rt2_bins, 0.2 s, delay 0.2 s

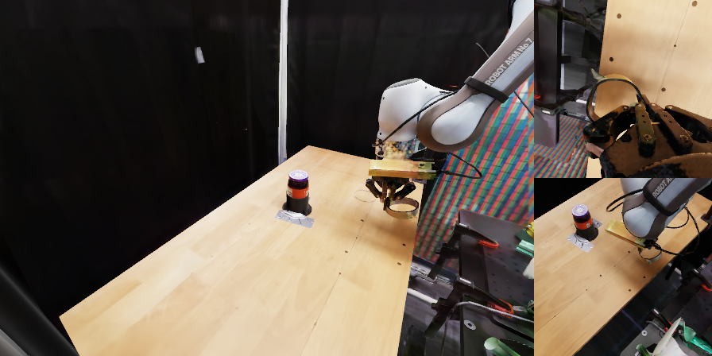R 410 25 78, -13 -4 -99, 96 25 -14, 4. Camera 356 660 477, 55 -67 -50, -78 -63 -1

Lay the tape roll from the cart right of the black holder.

0 149 124 129 129 125 132 255
